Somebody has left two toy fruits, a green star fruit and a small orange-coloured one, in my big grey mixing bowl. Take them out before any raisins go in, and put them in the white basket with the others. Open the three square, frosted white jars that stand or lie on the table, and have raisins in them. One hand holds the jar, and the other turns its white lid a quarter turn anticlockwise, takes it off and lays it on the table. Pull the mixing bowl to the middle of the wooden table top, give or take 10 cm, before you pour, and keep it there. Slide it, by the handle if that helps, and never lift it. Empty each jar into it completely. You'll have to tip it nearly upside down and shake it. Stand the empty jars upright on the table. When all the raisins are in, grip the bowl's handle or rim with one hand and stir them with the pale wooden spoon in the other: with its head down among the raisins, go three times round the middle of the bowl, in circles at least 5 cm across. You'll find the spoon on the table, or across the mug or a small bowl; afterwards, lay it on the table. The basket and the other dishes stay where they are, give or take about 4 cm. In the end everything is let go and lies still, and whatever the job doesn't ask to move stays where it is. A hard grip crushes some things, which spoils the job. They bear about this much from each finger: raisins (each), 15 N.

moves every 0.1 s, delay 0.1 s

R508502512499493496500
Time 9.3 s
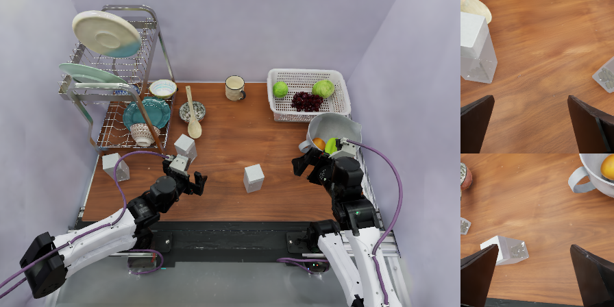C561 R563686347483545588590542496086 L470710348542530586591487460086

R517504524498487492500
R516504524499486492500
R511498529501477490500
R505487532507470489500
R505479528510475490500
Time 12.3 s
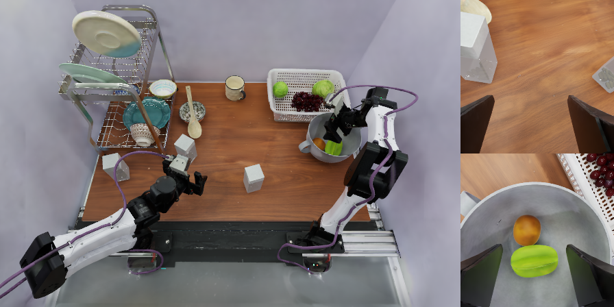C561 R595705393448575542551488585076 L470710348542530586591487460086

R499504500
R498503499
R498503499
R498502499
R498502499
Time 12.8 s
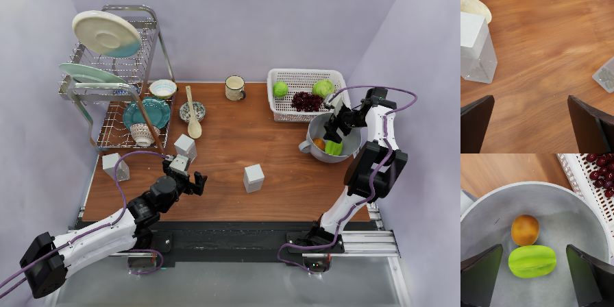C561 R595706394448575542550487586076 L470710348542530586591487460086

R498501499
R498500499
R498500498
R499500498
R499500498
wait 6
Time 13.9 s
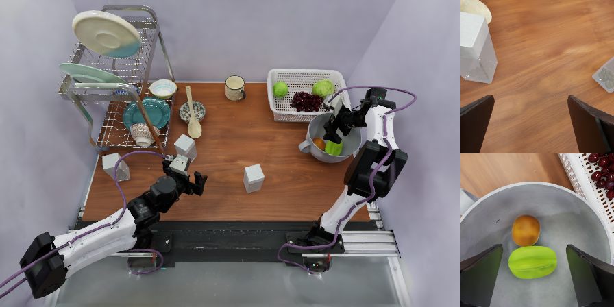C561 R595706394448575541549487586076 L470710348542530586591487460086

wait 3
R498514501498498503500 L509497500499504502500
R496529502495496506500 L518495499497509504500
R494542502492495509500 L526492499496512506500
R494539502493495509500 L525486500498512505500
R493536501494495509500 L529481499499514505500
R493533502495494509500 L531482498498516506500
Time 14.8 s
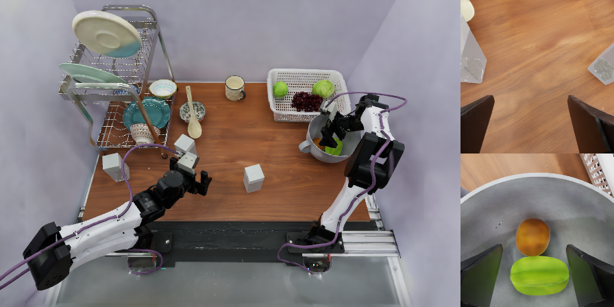C561 R594719394442575532546498589076 L475712348546539580588490454086

R493533502496494509500 L533481498498517506500
R495531502497496507500 L539481497496520508500
R498523504501497504500 L542482495495523510500
R499513506504499502500 L548480494494526511500
R500513506504499501500 L549480493493527511500
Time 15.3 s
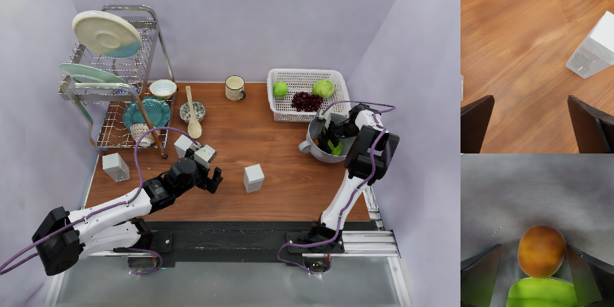C561 R592732392435573522541509591076 L488707348557548566578493438086

R500510505503500501500 L548483491493527511500
R501506506503500501500 L547485490493528512500
R501502505503500501500 L532490490495521509500
R500501505503500501500 L532492491496521509500
R500501504 L533493491496522510500
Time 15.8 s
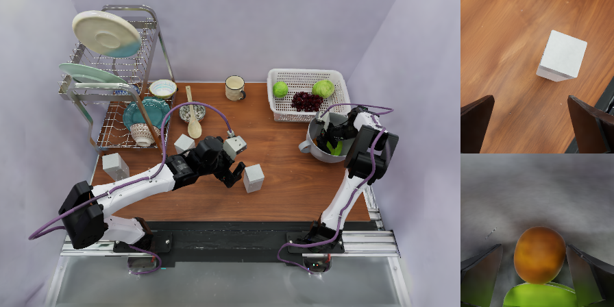C561 R592734393435572523540507591076 L505702348566561544559495419086

R500501504 L531492493497519508500
R500500504 L534494495499519507500
R500500503 L530498494500519508500
R500500501500500501460 L532498497501519507500
R501500500500500501460 L531499499502517507500
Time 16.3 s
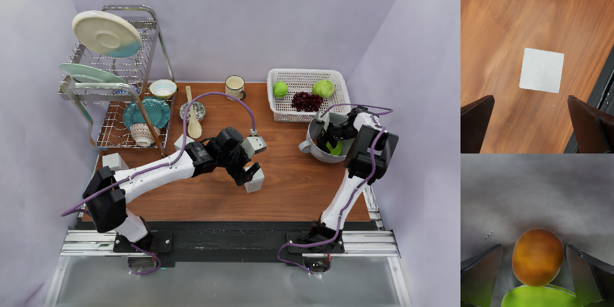C561 R591735393434571524540506591071 L517701348566569528542496409086

R501500500500500500460 L518499497502513505500
R501499500500501500460 L509496496502509502500
R501499500500501500460 L504493496501506500500
R501499500500501500460 L504492497501504499500
L504491498501504499500
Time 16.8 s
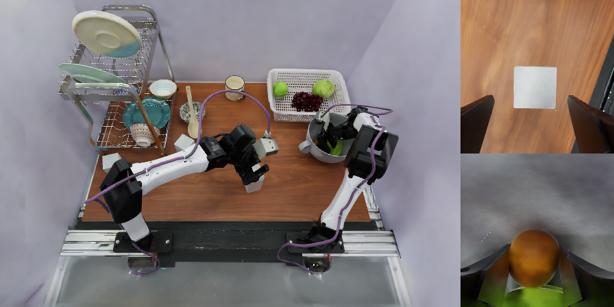C561 R591735394434571524540506591053 L523703348565573521533498406086

L504491499502503499500
R502485503499503499490 L504491499502503498500
R503470505498505498490 L503495499
R505456508498508497490 L502497498
R505454508499507496490 L502497499
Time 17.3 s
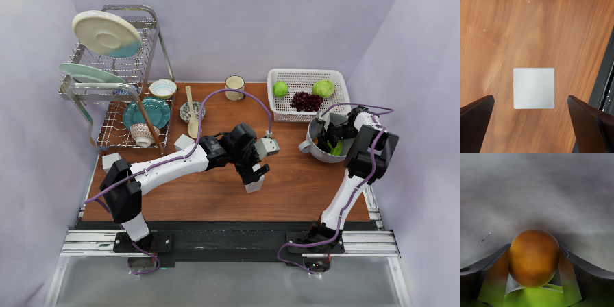C561 R592733394434571525542508590053 L523702348566573520530499405086

R507449506497513493490 L501498500
R509446504495518491490 L501497500
R513444505493522490490 L500498501
R516444508494523489490 L500498501
R514452507495521490490 L500498501
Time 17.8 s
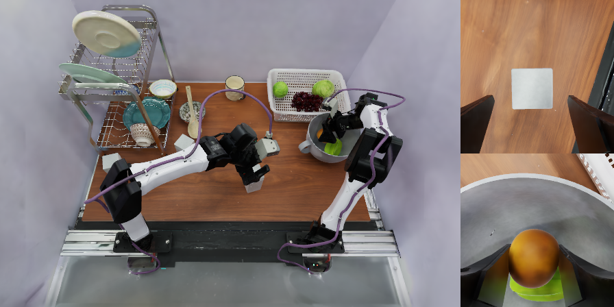C561 R595719398442575533558508581053 L524702347566573520530499405085

R511461504495518491490 L500498501
R509467502496515493490 L500498501
R509469503497512493490 L500498501
R508470504499510493490 L500498501
R507472503500508493490 L500498501
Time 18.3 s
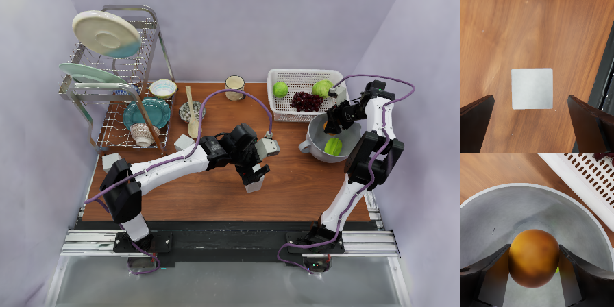C561 R599709400453579539572510569053 L524702347566573520530499405085

R505476502500507494490 L500498501
R504477502500506494490 L500498501
R505477503500506494490 L500498501
R505477504501506493490 L500498501
R504480503501505494490
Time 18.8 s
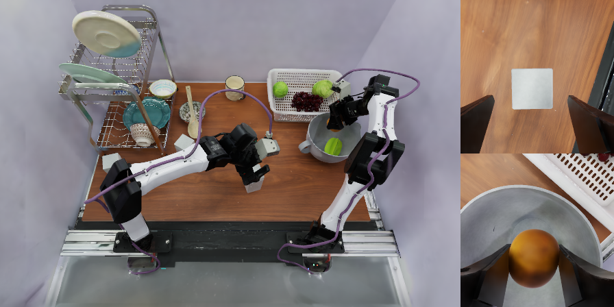C561 R601704401457581541577509563053 L524702347566572520530499405085

R503485502500503494490
R502486502501502495490
R502487502501501495490
R501489502501501495490
R501490502501501495490
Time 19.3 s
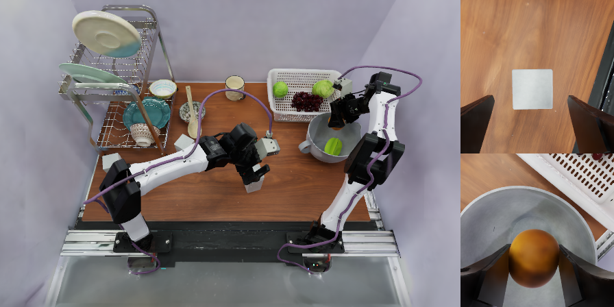C561 R601703401459581541579509561053 L524701347567572520530499405085

R501491502501501495490
R501493501501501497490
R502494500
R502494500
R501494500
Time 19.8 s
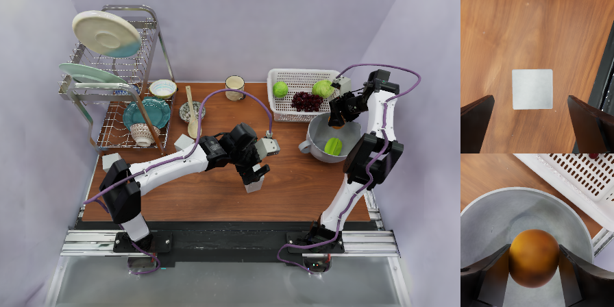C561 R601701402462583541579506561053 L524701347567572520530499405085

R501495500
R500496500
R500497500
hold
hold
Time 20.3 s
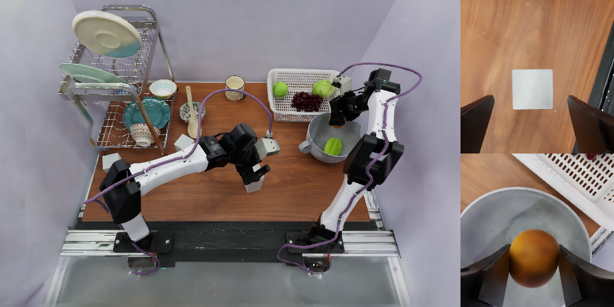C561 R602700402463583542579505561053 L524701347567572520530499405085

R503488509501504499490
R507477517502510498490
R511467525503514498490
R508484519500513499490
R505503524497513503490
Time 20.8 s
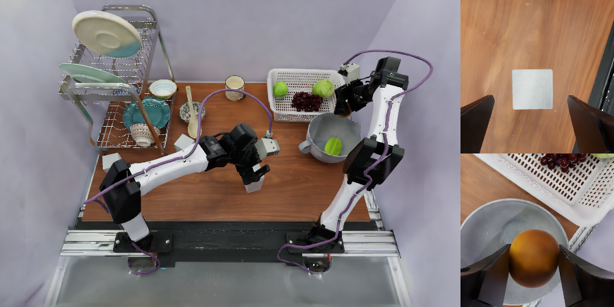C561 R604686407470579553584496554053 L524701347567572520530499405085

R502516529496513505490
R503517532498511504490
R501521538500511505490
R501524543503512505490
R502525551506513505490
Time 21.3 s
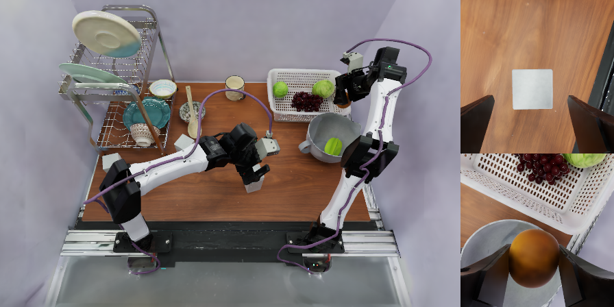C561 R604684415474578557590499543053 L524701347567572520530499405085

R504533554507513505490
R505539554507514505490
R506544554506514505490
R506543544504512504490
R507549541503512504490
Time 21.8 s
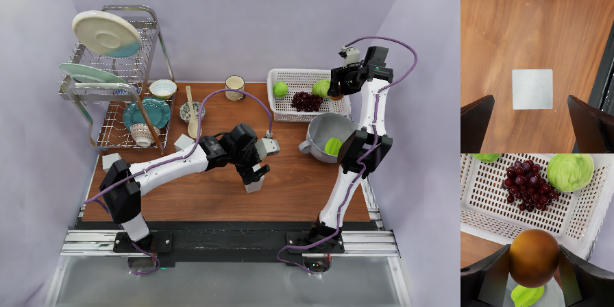C561 R603690430478571567595502530053 L524701347567572520530499405085

R507553537503513504490
R508557538504515504490
R507552533503513504490
R507555529503513504490
R508556526504514503490
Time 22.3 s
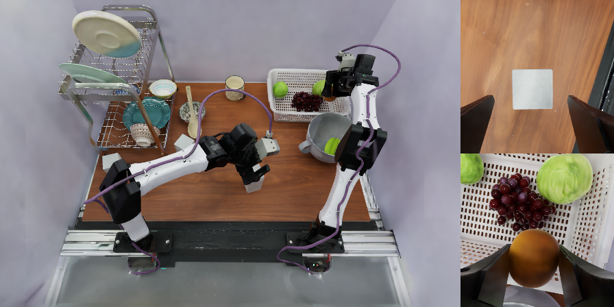C561 R603703439484569571598507516053 L524701347567572520530499405085

R508561523504516503490
R507550519504512502490
R506540518504508501490
R505533515504505500490
R505533512503503499490
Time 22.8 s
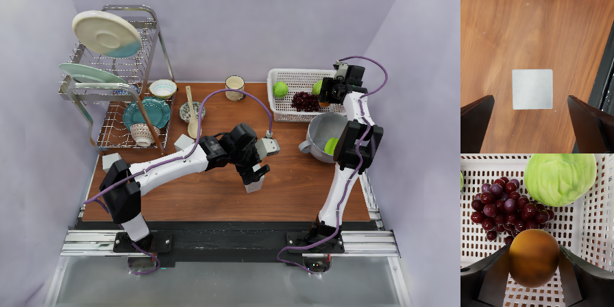C561 R604715443490567574599511504053 L524701347567572520530499405085

R504539508
R503537506
R503533505
R503529504
R502527504
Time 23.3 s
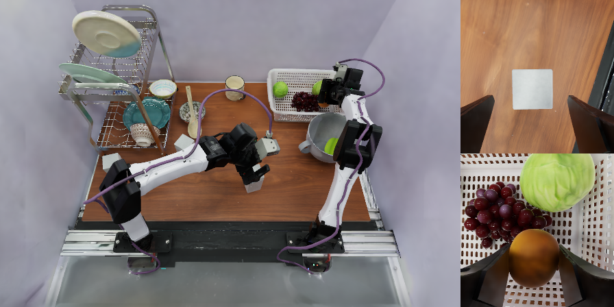C561 R605718444491565576599510503053 L524701347567572520530499405085

R502527504
R502528503
R502526502
R501518501
R501511500
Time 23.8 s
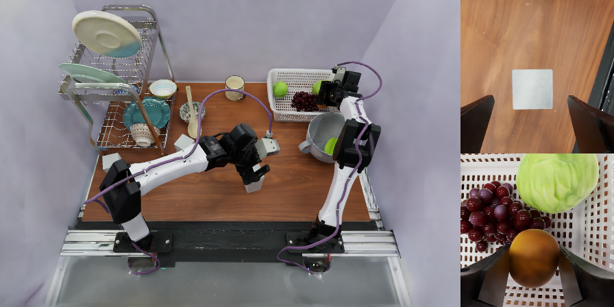C561 R605722445491564576599510503053 L524701347567572520530499405085

R500511498
R500511497498500500520
R500511496497500500520
R500510495497500500519
R499501498
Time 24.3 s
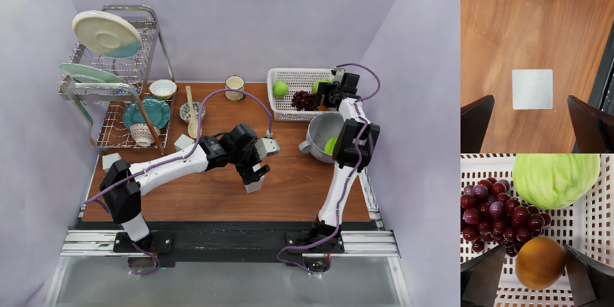C561 R605726445492565575599510502070 L524701347567572520530499405085

R499486501
R499479504504499500500
R499480504504499500500
R500465505504500499500
R501450506504501498500
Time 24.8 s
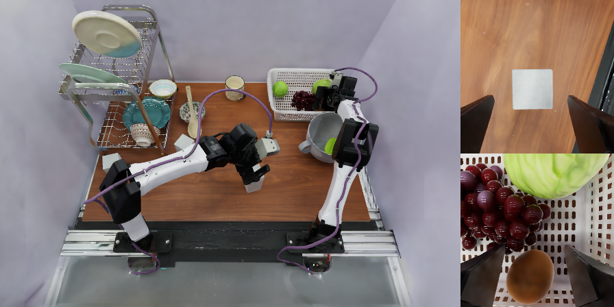C561 R605730444492568573599510501071 L524701347567572520530499405085

R501442507504501497500
R502439495504503496500
R502445479503505495500
R503452466501506494500
R503465469500506495500
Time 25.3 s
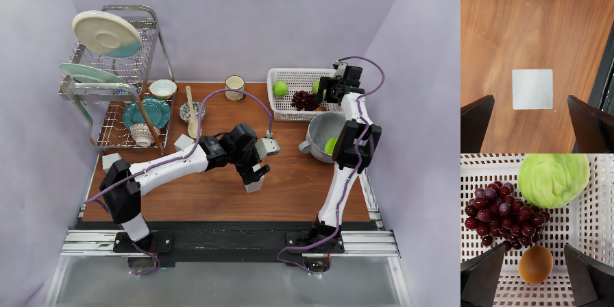C561 R605715443495566575600507500071 L524701347567572520530499405085

R504472470500506495500
R504478467499506496500
R504481460498506497500
R504480468499505497500
R506475468500507497500
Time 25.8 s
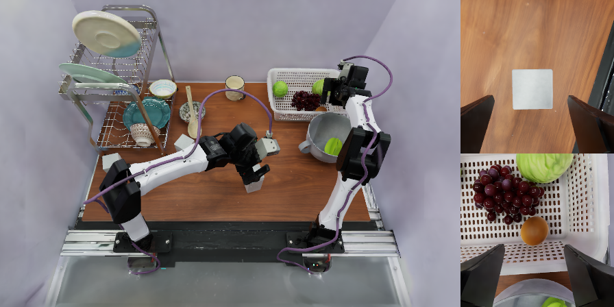C561 R605704430502567574600502495071 L524701347567572520530499405085

R506477465500508497500
R507483456497510498500
R506487463497509498500
R507493463496512495508
R508503459495516492508
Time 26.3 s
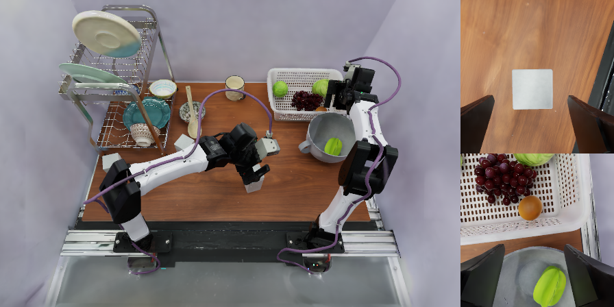C561 R605695418510566574599498488072 L524701347567572520530499405085

R507511459493516492506
R506514460493518489500
R507513465494519487500
R508513471495517488500
R510512476497516488500
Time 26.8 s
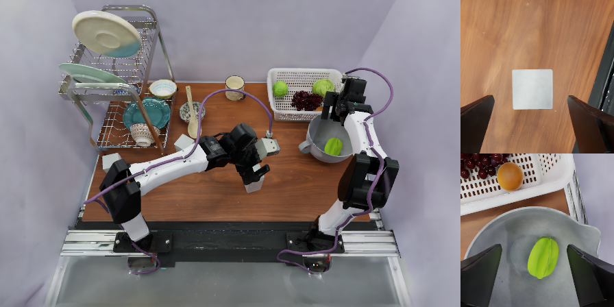C561 R605699403528571565596486474078 L524701347567572520530499405085

R512509480498515488500
R511508481499514488500
R509505485500512489500
R508502489501511491500
R509499493502509493500
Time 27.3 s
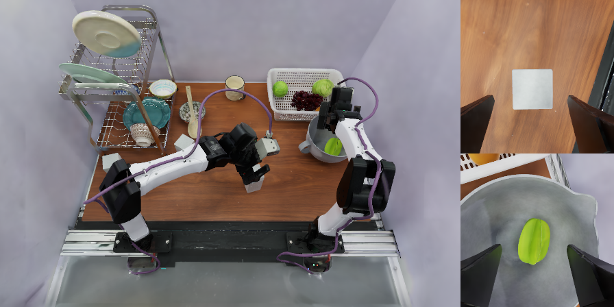C561 R605704395543571556590472466078 L524701347567572520530499405085

R509499494503508494500
R508500493502508494500
R506502491502508494500
R505502492502508493500
R505502493502507494500
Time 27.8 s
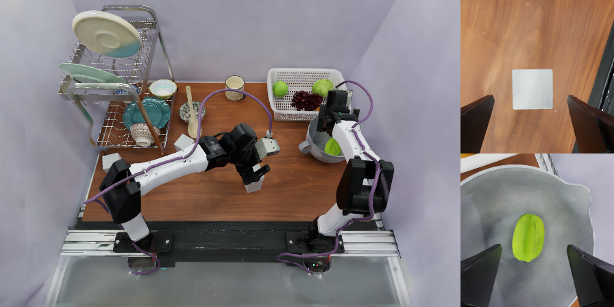C561 R606706393550569553586467461078 L524701347567572520530499405085

R507499496502506495500
R507497498503505497500
R507496499503505497500
R506497499503504498500
R506497499503504498500
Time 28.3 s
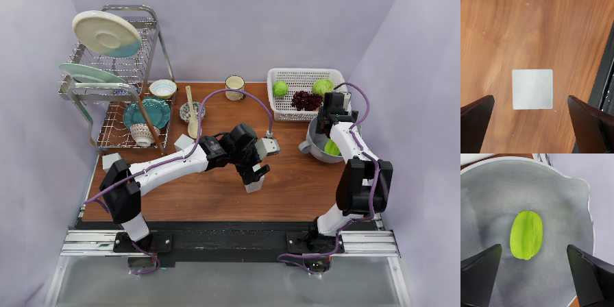C561 R606706391553568551584464460078 L524701347567572520530499405085

R505498499503503498500
R504499499502502499500
R502499500
hold
hold
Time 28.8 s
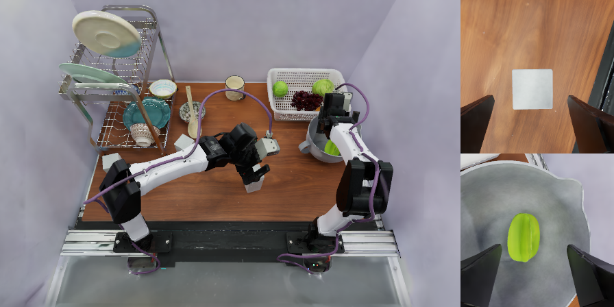C561 R607706391556565551582464456078 L524701347567572520530499405085

hold
R501513500499502500500 L503512500
R501525500499504500500 L505524500
R502537500499506499500 L506529501
R502545501498506499500 L508528503
R502547502497506499500 L510523504
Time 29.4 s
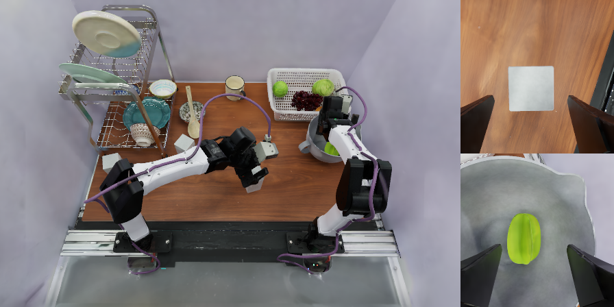C561 R608710391558564550580464453078 L523707347566573520530499405085

R501543504498506499500 L510519504
R503537503500505499500 L508513503
R504535501500505499500 L507508502
R506534498499503499500 L506504501
R508533497 L506504501
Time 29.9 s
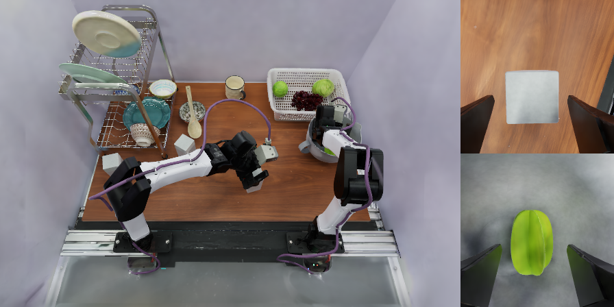C561 R609724391562564545577463448078 L524711348566572520530499405085

R508530497 L505505500
R508527497 L504505500
R507519498 L502503500500499500460
R505515499 L501501500500499500460
R503511499 L500500500500499500460
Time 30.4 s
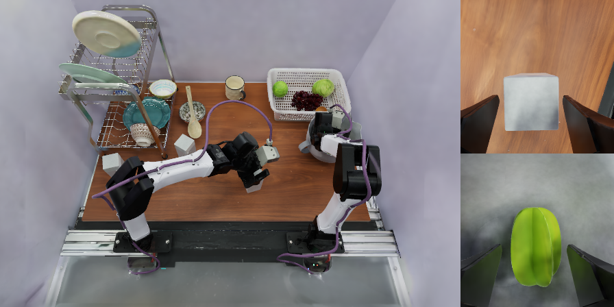C561 R610731390563563546576463446078 L526713348566572520530500405065

R503511498497499500500 L500500500499500500460
R503512496496499500500 L500499500499500500460
R503513495495499500500 L500499500500500500460
R502512496495499500500
R501508497496499500500
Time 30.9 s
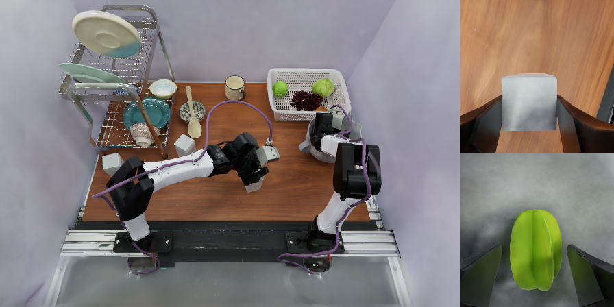C561 R611732390563563545576463446078 L526713348566572521530500405056

R499504499
hold
R499500500500500501460
R499500500500500501460
R499500500500500501460
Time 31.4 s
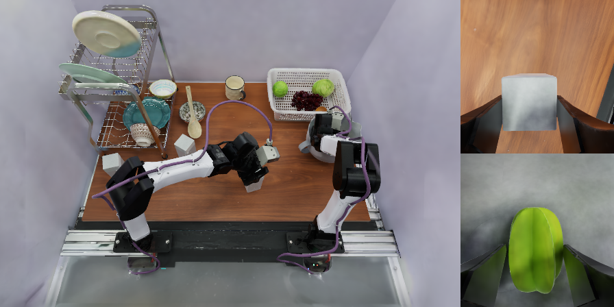C561 R611733390563564544576461448062 L526713348566572521530500405056

R499501499500500501460
R498501499500500501460
R498501499500500501460
R495484505499499503490 L501481501500501499490
R491467510497499504490 L502462502501501498490
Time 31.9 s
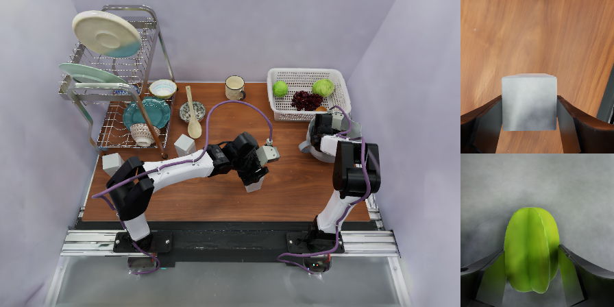C561 R611733390563564544576461448055 L526713348566572521530500405056

R491468510497499504490 L502462502
R493472509 L503469502501501497490
R495484501 L498483499
R496489499 L496489497
R497487503503500500490 L499487498
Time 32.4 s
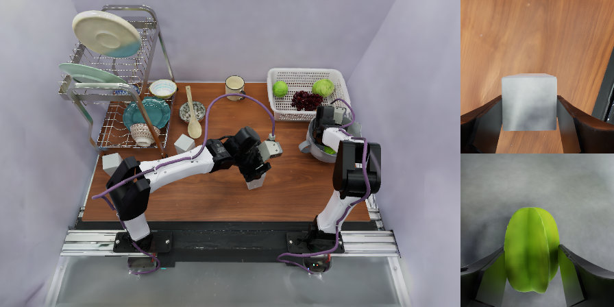C561 R610729391561568541578461450055 L526707349566572521530500405056

R498486506504500500490 L501486499501501497490
R499486508505500499490 L501485500502501497490
R499490507504500499490 L502485500502501496490
R500495504 L502487500502501497490
R501499502 L502493501
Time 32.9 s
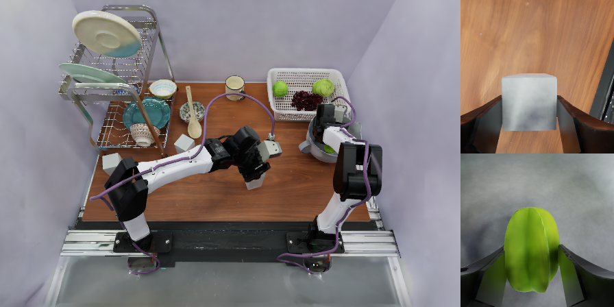C561 R609725391560568542578462450055 L526705348567572520530499405056

R502500501 L502498501
R502500501 L501503501
R502500501 L500504500
R502500501 L500504500
R501500501 L500504500
L500504501
L500504501
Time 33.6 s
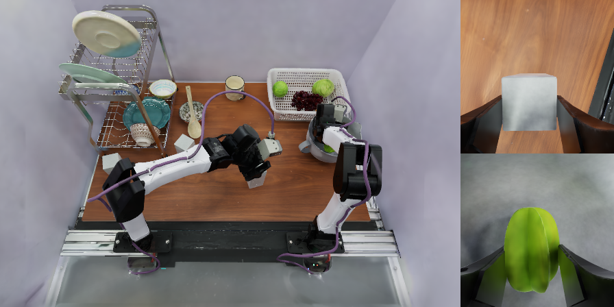C561 R609725392560567543578463449055 L527702348568570521530500404056

L500504501
L500504500
L500504500
L500504501
L500504501
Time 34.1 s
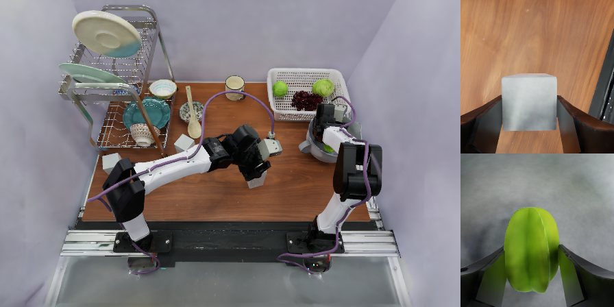C561 R609725392561567543577463449055 L526702348568570521529500404056

L500504501
L500504500
L500503500
R499487499497498505490 L487496496502501497490
R498472498493496509490 L475489491504503495490
R496460498491494513490 L464484486505504492490
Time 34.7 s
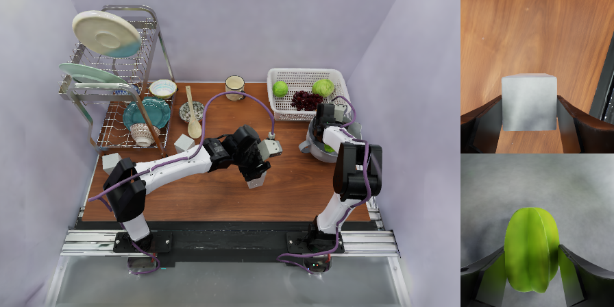C561 R609724392560567543578462449055 L525704347567571520529500404056

R493453499492494514490 L460472487507504489490
R491456494491494513490 L461466489508504486490
R488460491490494512490 L462471488508505487490
R488473489490494511490 L471481489506505490490
R487476494492495509490 L474486489505505492490
